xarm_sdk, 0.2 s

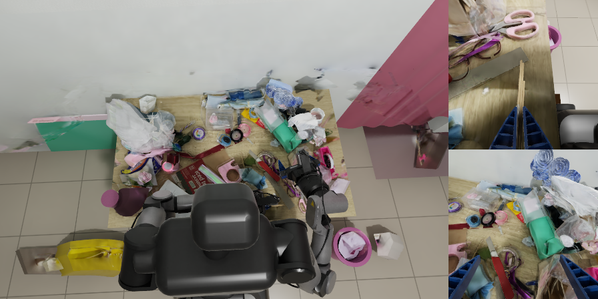R 347 -321 270, 80 19 -56, 27 -96 5, 101. L 192 -236 62, 3 -69 -72, -100 -4 0, 7. Camera -19 -33 1363, 36 -1 -93, -5 -100 -1
right.set_servo_cartesian([346.8, -321.3, 270.2, 174.8, -55.7, 19.9])
right.set_gripper_position(850)
left.set_servo_cartesian([191.9, -235.6, 62.0, 179.9, -43.7, -87.7])
left.set_gripper_position(55)

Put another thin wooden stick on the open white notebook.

left.set_servo_cartesian([190.9, -237.3, 63.9, 179.8, -44.0, -87.9])
left.set_gripper_position(0)
